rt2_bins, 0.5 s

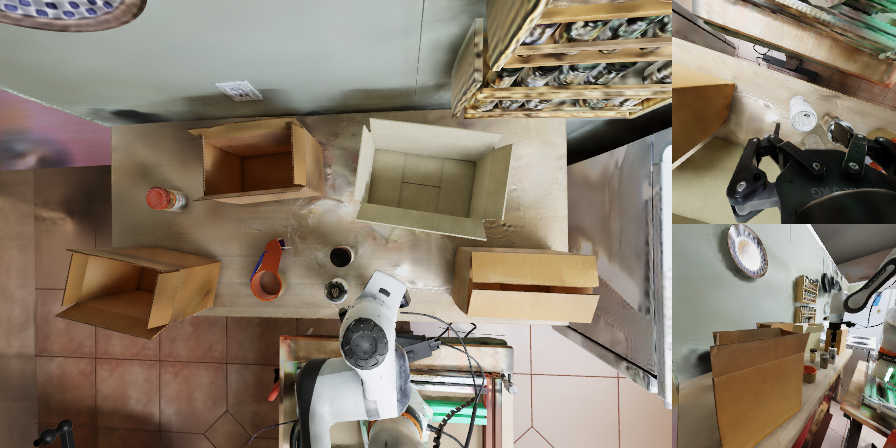R 286 42 125, 2 0 -100, -32 95 0, 88. Camera 449 -2 1062, 1 14 -99, 0 -99 -14

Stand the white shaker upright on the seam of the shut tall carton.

0 129 128 116 128 130 128 129
